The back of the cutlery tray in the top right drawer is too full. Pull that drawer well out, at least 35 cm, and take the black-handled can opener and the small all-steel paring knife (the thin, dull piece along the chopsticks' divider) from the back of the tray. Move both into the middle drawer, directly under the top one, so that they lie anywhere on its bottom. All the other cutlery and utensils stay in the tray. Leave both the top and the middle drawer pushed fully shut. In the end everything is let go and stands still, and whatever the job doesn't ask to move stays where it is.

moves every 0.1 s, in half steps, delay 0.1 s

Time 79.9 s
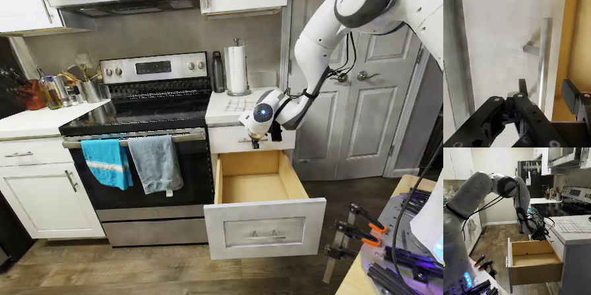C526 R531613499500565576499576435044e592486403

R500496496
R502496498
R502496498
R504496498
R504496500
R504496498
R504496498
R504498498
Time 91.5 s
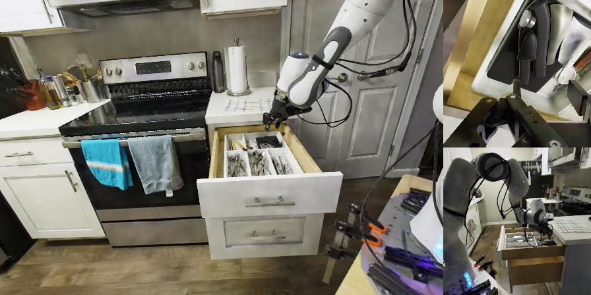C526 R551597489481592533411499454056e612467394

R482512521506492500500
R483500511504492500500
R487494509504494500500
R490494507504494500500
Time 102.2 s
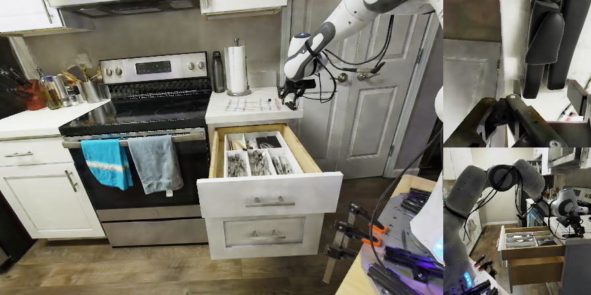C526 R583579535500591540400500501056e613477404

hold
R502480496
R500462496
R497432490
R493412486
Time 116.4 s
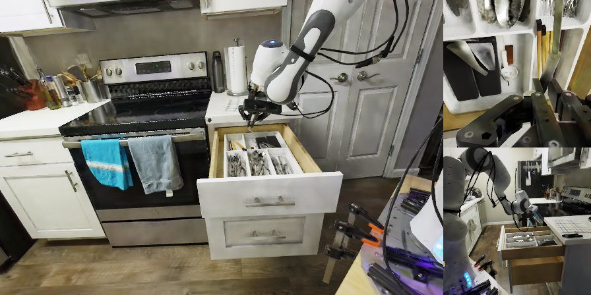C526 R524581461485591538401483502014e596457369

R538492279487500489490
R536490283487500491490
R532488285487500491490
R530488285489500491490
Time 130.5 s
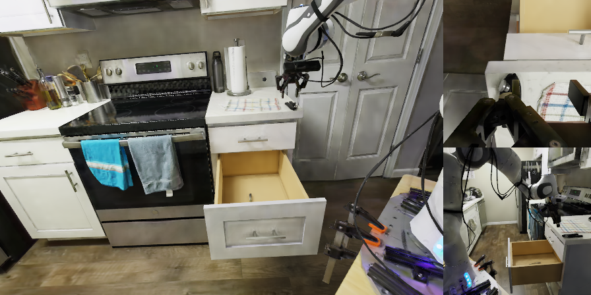C526 R573561498501597525400501503058e611456378

R540538665498492500500
R533534650498492500500
R521520617500492502500
R513510589500492502500
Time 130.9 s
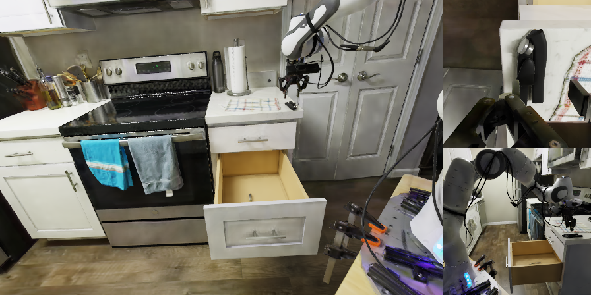C526 R581568520502597523400501503058e611467394

R506498560500492502500
R503492540500492502500
R500488526500492502500
R501488520500492502500
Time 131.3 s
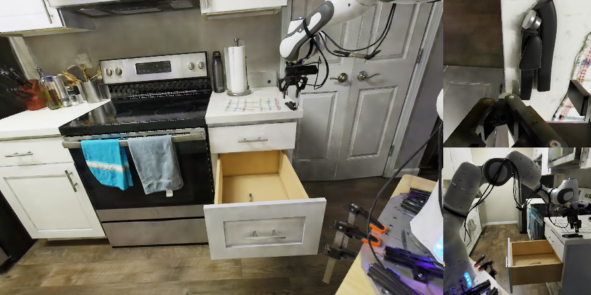C526 R582569525501597523400501503058e611472399

R501490516500492502500
R503492516502492502500
R503494514502494500500
R503496510
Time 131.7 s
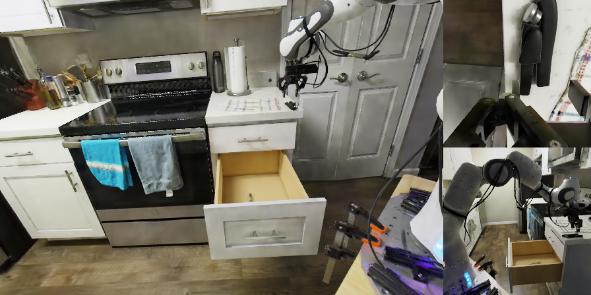C526 R582568527501597524400501500058e611473400

R498498504
R498500500
hold
hold
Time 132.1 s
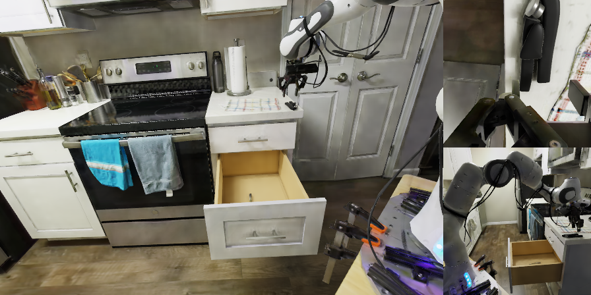C526 R582567528500597524400500499058e612474400

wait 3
R506518498
R510534497
R510550499
R508558501
R504552506
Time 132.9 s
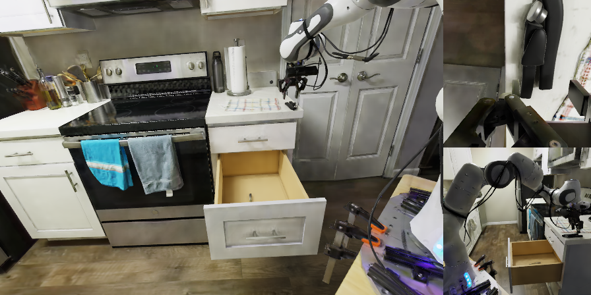C526 R582571527500597522400500499058e612475401

R502542506
R502532506
R502526506
R504524506
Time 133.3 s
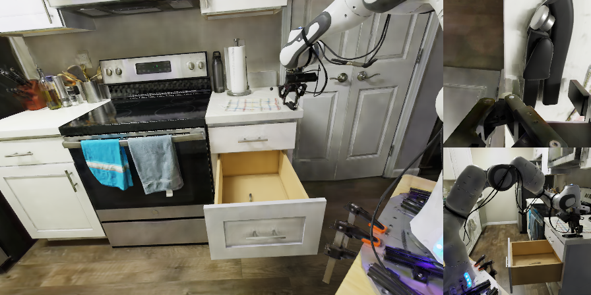C526 R582578528500598522400500499058e612477403

R504522504
R504516504
R504514504
R504514502
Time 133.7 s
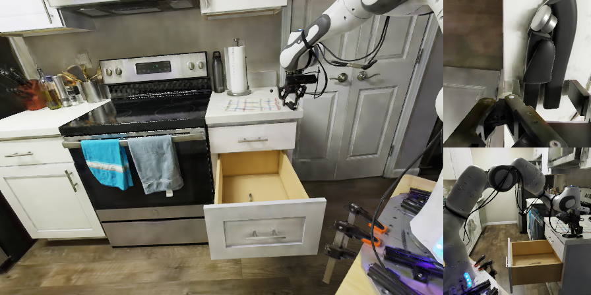C526 R582580528500598522400500499058e612478404

R504514502
R504514502
R504514502
R504514500
R504514498
R504514496
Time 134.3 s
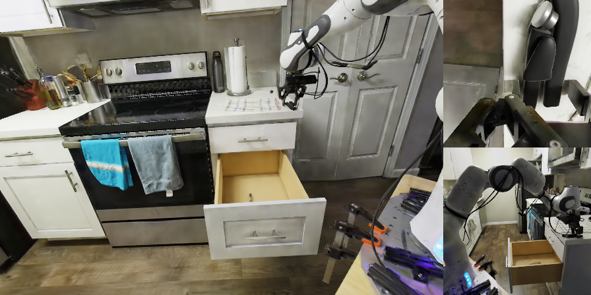C526 R582580529500597524400500498058e612478404

R506514496
R506508496
R504502496
R504498496
R506496496
R504496496500502500460
R504496496500502500460
R504496494500502500460
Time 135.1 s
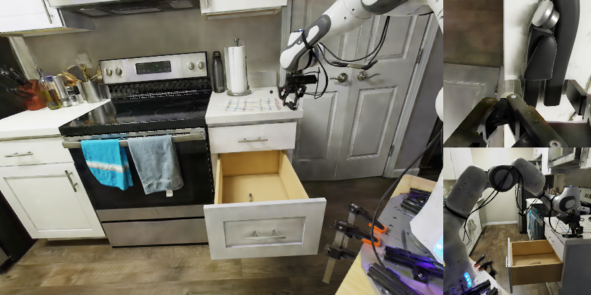C526 R583579529500597524400501498050e612478404

R499500492498502500460
R499500492498502500460
R499500492498502500460
R499500492498502500460
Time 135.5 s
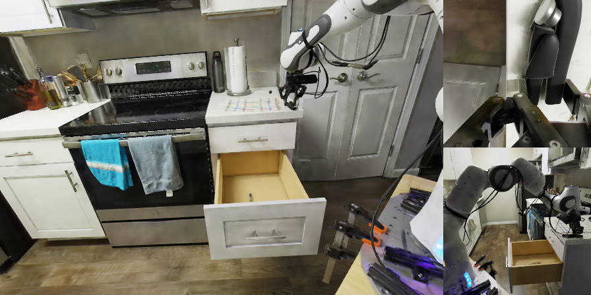C526 R583579529500597524400501498044e612478404

R499500492
R499500492
R499500492
R499500492
R497480488
R495460482
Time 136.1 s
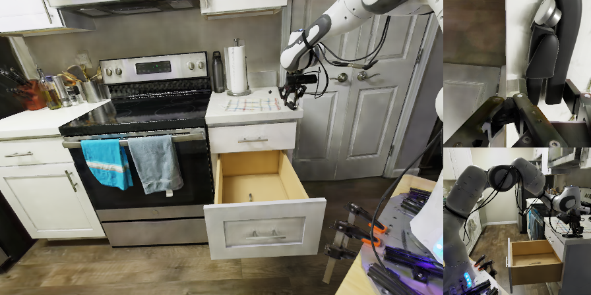C526 R583579529500597524400500499044e612478403

R486434469
R479406461
R463406437
R453418413
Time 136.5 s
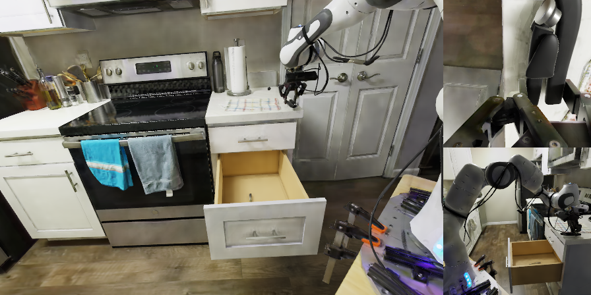C526 R581574525501597523400501500044e611474400

R437442378
R427460353
R422468339504500502490
R419468334508500501490
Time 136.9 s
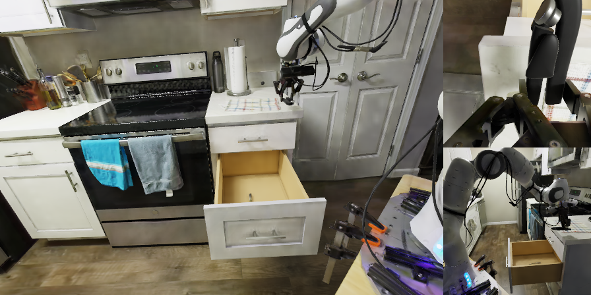C526 R570568506500598520400500500044e609463388

R424478341508500499490
R428486349510500499490
R437516380510500499490
R443542412510500501490
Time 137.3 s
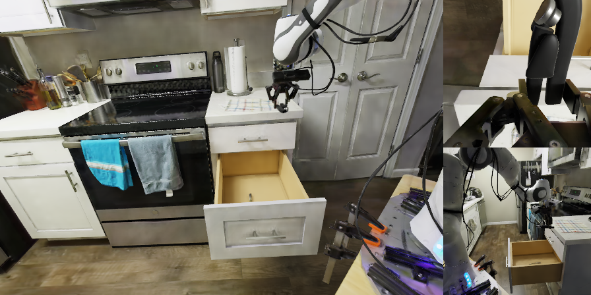C526 R559570484501598520400501501044e608456376

R452584453510498501490
R457618487508498501490
R457644517508498503490
R455664537506498504490
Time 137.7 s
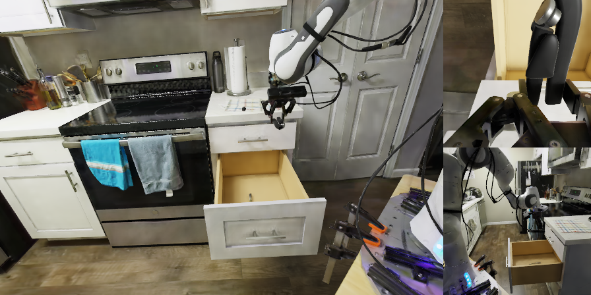C526 R553583471502598521400502502044e605456375

R451674548506496504490
R448676554506496504490
R443676562508496503490
R441676567508496503490e409642591
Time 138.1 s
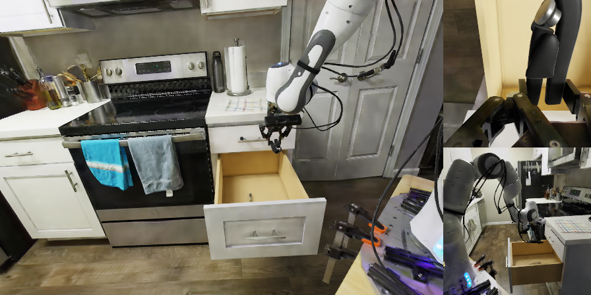C526 R550613470502598520400501503044e596470390

R447678568510496501490e412654581
R453680568510496501490
R457684567510496503490
R463686569510496503490
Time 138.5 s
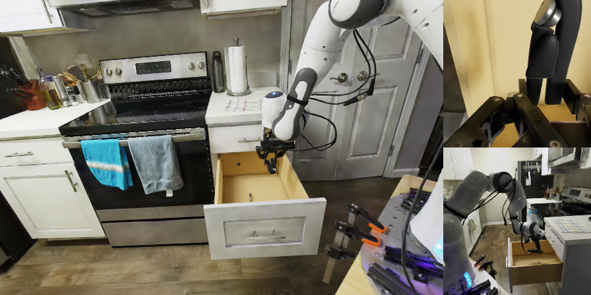C526 R548636472502598520400502503044e587486400

R467688571510494503490
R469688569510494503490
R467672567510494503490
R465658563510494505490
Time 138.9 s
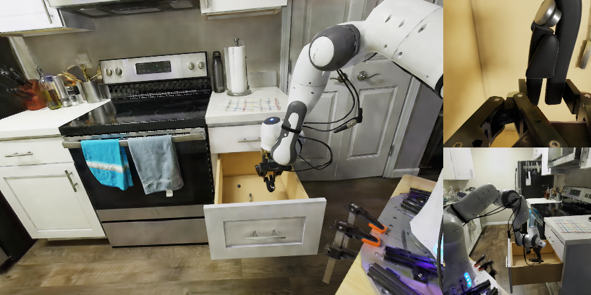C526 R548666476503598519400503503044e581511407

R462628557510496505490
R464604553510496505490
R466574549510496505490
R469554546508498505490
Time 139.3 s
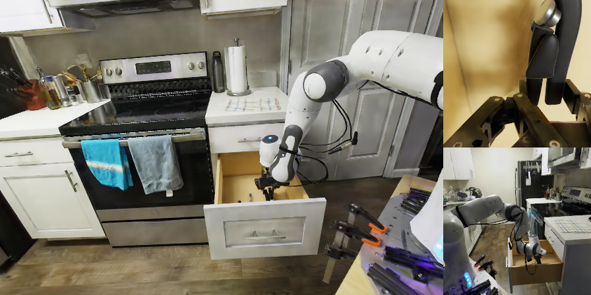C526 R547684478503598520400503502044e581529409

R471532542508498505490
R475516538508498505490
R476506534506498504490
R480502532506498504490
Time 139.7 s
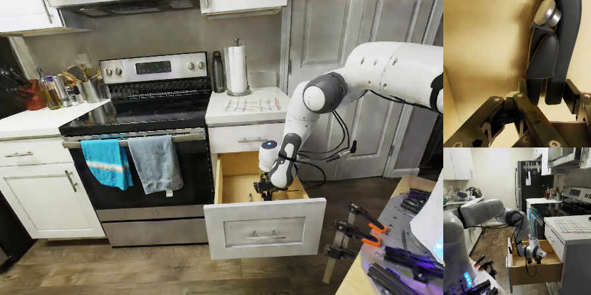C526 R546688479502598521400502502044e581535409

R480500530506498504490
R482500527504498504490
R486500523
R489502517e496512494
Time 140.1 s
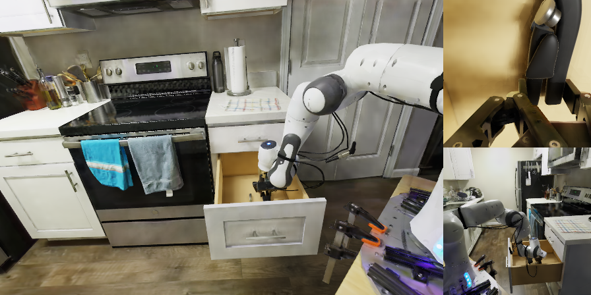C526 R544687481501597523400501502044e581536409

R495502510e496508496
R498502504
hold
R498498496
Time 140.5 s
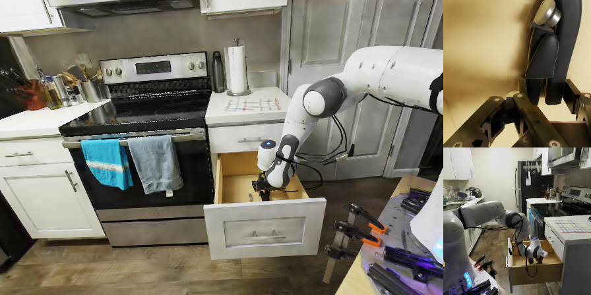C526 R544688483500597523400500502044e581538408

R500496496
R500496498
R502496498
R502496498
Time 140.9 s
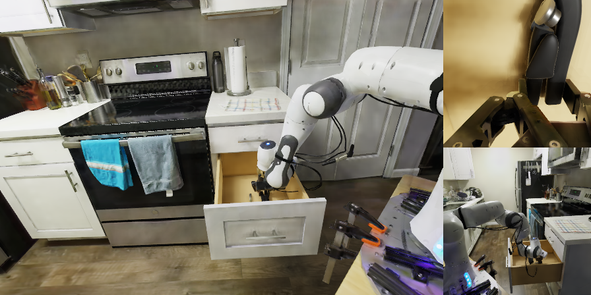C526 R543688483500597523400500501044e580538408

R504496498
R502498498
R502498498
R502498496
R502498496
R502498496
R500498498
R500496498
R500496498
R500496498
R500496498500500500514
R500496498500500500512
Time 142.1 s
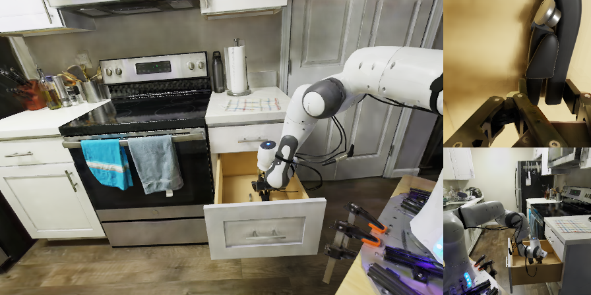C526 R543688483500597524400500501044e580538408

R500498500500500500512
R502500500500500500506
R502502498
R502504496
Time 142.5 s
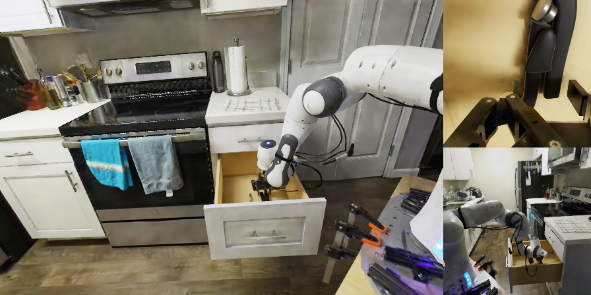C526 R543687483500597524400500501056e580537408

R502504498
hold
hold
hold
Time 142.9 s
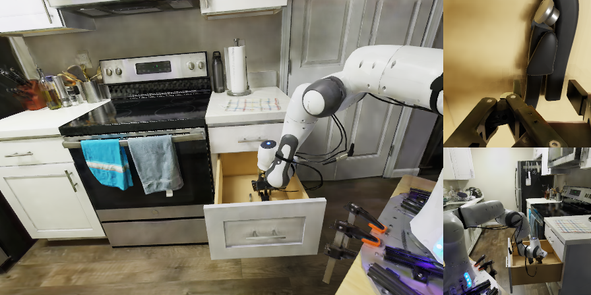C526 R543687483500597523400500501055e580537408

hold
R500482498
R500460494
R501416486
R500376478
R497338462498502496460
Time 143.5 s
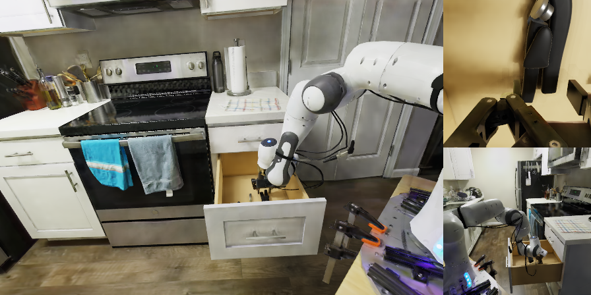C526 R542681483499597525400499500055e579529408

R496312448496502496460
R491302430494502496460
R490300417492504495460
R491304402492504495467
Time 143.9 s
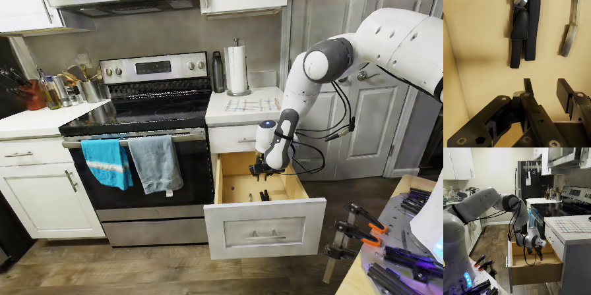C526 R539659480498597525400498499028e578510404

R488310395490504495476
R489328375492504495486
R489344358492504495495e528342390
R495380332494504494500
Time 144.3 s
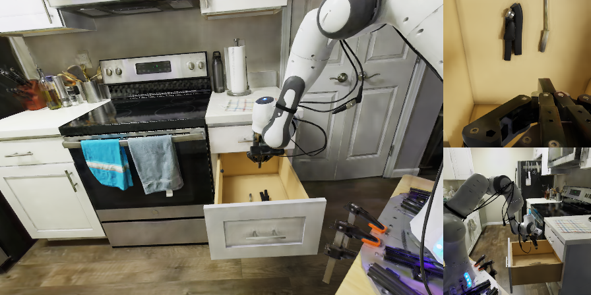C526 R534633468498597523400498499000e580486394

R498410314494504496500
R505444301496506496500
R509466301498506496500
R507478305
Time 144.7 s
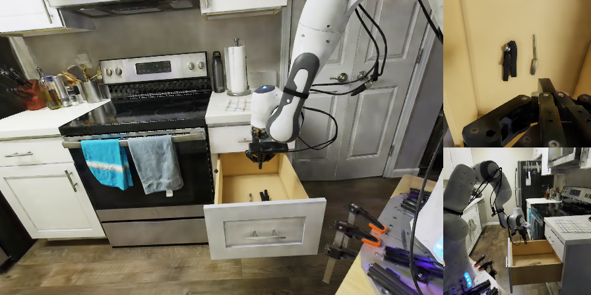C526 R532621438500598520400500499000e580469376

R504484309
R500484313
R498484318
R495490330
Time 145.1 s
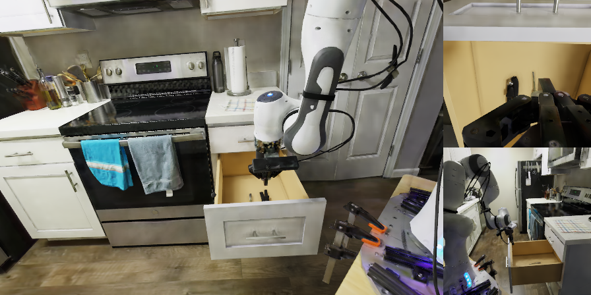C526 R532621408502598520400502500000e578463361

R494496342
R493524378
R493548408506502504500
R492594452508502503500e396582430
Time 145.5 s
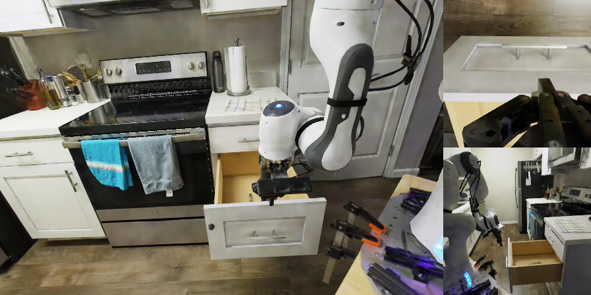C526 R532622387501598519400501500000e576462349

R493636484510502501500
R491676509512502499500
R484702525514500499500
R476712532516500499500
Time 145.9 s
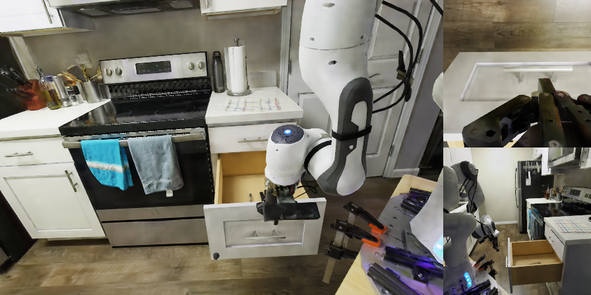C526 R534639381501598522400500502000e561477340

R474716530516498501500
R472694532512498501500
R475670536508498501500
R475634544
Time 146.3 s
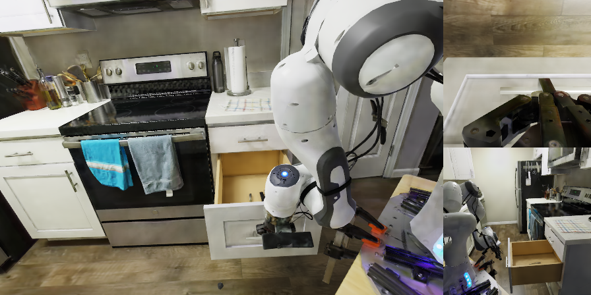C526 R534664385502596528400502501000e547501334

R474604548
R480576552
R500500500500500500500
R500500500
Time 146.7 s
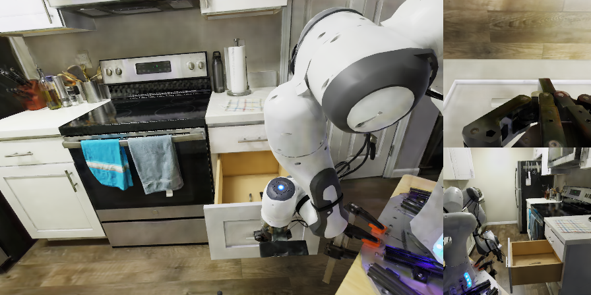C526 R532668388501595530400501501000e544509333

R505498492
R505500492
R504500494
R502502494
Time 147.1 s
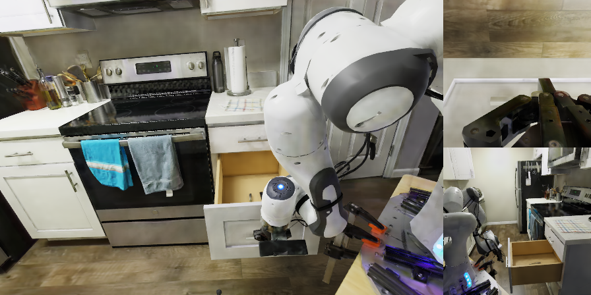C526 R532668388501595530400501501000e544509333

R502502494
R502502494
R482502495
R462502499
R440502500
R422504504
R424516506
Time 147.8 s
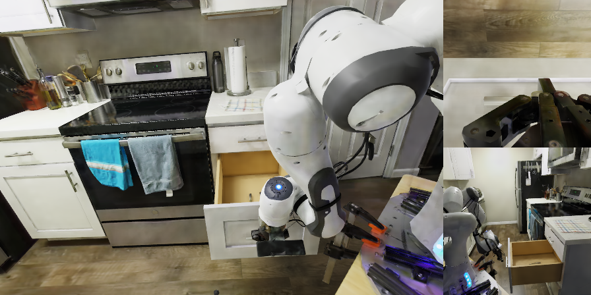C526 R529668387500595530400500500000e544509333

R432526509496500498500
R451536514
R467542517
R479546518
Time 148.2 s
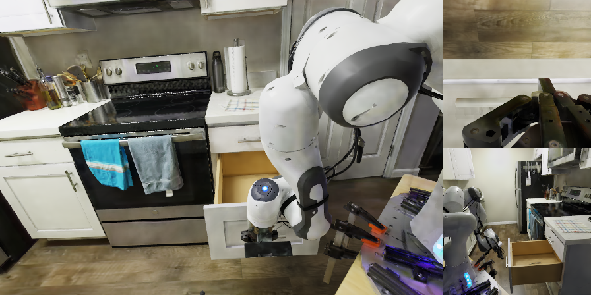C526 R520669388500595530400499500000e544509336

R485552515
R485552513
R485552513
R486548521
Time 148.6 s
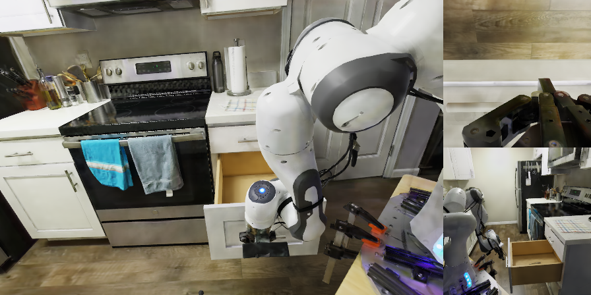C526 R520672389500596530400500500000e543512338

R486542529
R487534535
R487528539
R489524539
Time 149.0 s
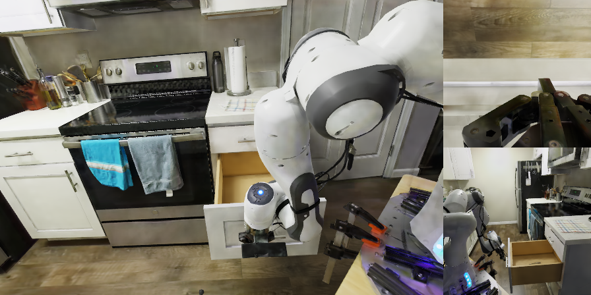C526 R519675393500595530400500500000e543515341

R489522539
R492520555500500498500
R493518573504500498500
R496516613508500497500
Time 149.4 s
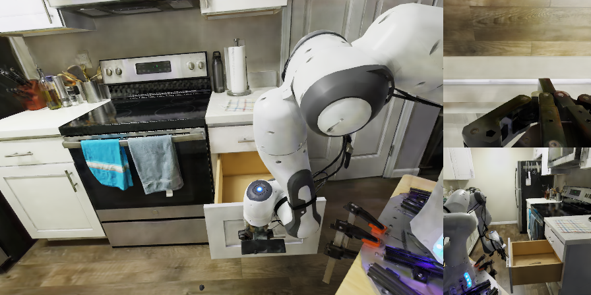C526 R519676396500596529400500500000e543516345

R499514646512500497500
R501514678516500497500
R505512698520500497500
R508512710522500496500
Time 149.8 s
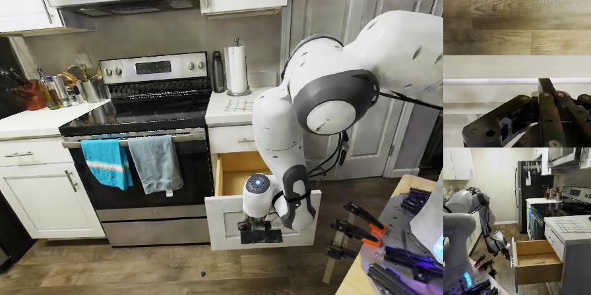C526 R519676409499595532400499500000e543518352

R510512710522500496500
R511512704522500496500
R511512698520500497500
R508512692520498497500
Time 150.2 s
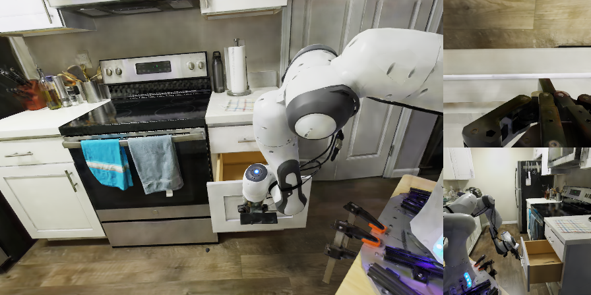C526 R521676434499592540400499501000e545524362

R506514688520498497500
R505514678518498495500
R505514670518498495500
R503514650512498495500
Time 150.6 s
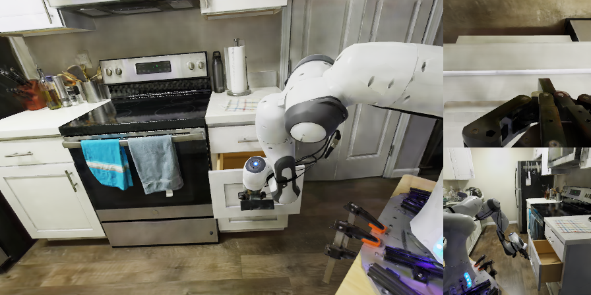C526 R523675457500588547400499501000e549531372

R500514634510498497500
R497514621506498498500e548548573
R496516611
R493516595
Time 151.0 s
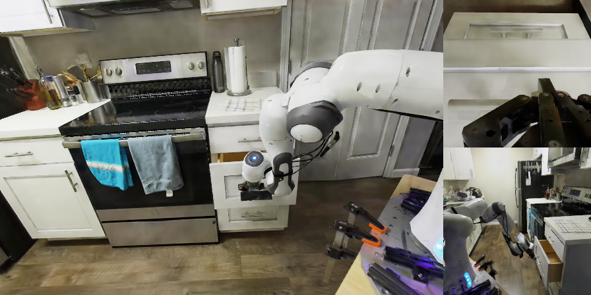C526 R524675476500586551400500500000e554535382

R492516583
R492516575
R493516569
R493516567
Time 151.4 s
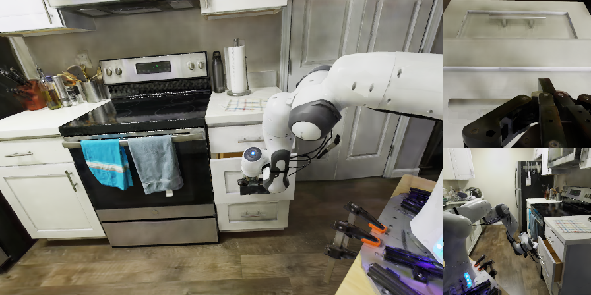C526 R524675484501586551400501500000e559538388

R493516567
R491516567
R491514569
R493512567
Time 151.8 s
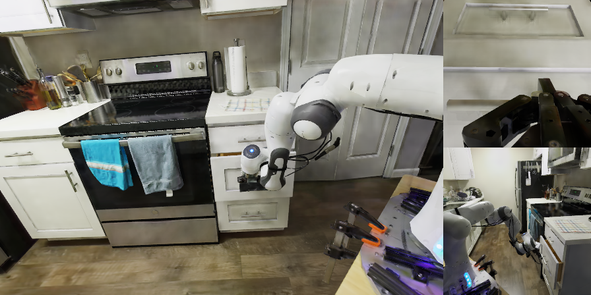C526 R524676490501586551400501500000e563540392

R493512565
R494510559
R494510555
R494510551
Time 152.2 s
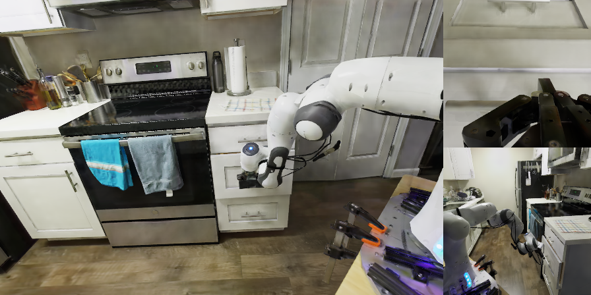C526 R524676496501586551400501500000e567543396

R494510549
R493510547
R493508547
R495508538
